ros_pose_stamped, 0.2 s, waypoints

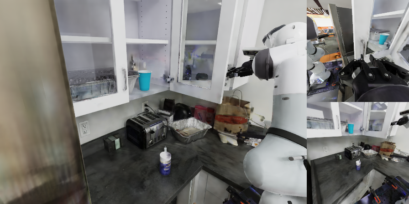R 431 -273 597, 19 95 -25, 98 -20 0, 31. Camera -89 473 738, 82 -46 -34, -48 -87 0
pose: {position: {x: 0.4308, y: -0.2725, z: 0.5968}, orientation: {x: -0.614, y: -0.500, z: -0.472, w: 0.388}}
gripper: {position: 0.0307}

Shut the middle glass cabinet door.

pose: {position: {x: 0.4323, y: -0.2406, z: 0.5880}, orientation: {x: -0.616, y: -0.499, z: -0.472, w: 0.385}}
